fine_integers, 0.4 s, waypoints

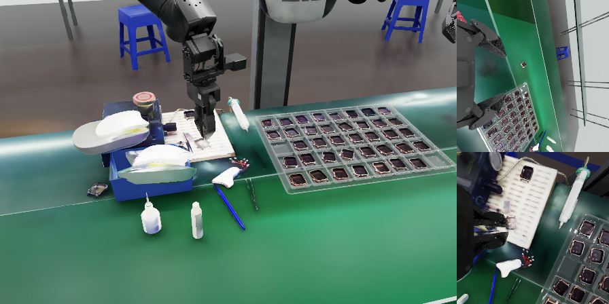R 285 -353 58, 0 0 -100, 92 40 0, 11. L 267 459 247, 76 -28 -59, -36 -93 -2, 92. Camera 1150 -482 650, -78 18 -60, 22 98 0
28450,-35324,5774,-17215,-26275,1,1097,26711,45893,24722,26327,-5095,13377,9240

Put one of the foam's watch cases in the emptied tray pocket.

28706,-35425,2871,-17385,-26151,-2,1172,26711,45893,24722,26327,-5095,13377,9240
